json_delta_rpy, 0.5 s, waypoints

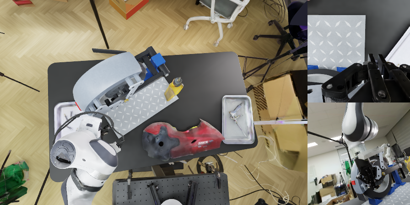R 460 291 156, 12 -10 -99, -41 90 -15, 13. Camera 461 135 904, 15 -15 -98, -13 -98 13

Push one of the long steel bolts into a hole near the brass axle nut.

{"arm": {"position": {"x": 15.1, "y": 3.9, "z": 6.8}, "rotation": {"roll": 0.4, "pitch": 0.1, "yaw": 1.3}, "grip": 0.00}}
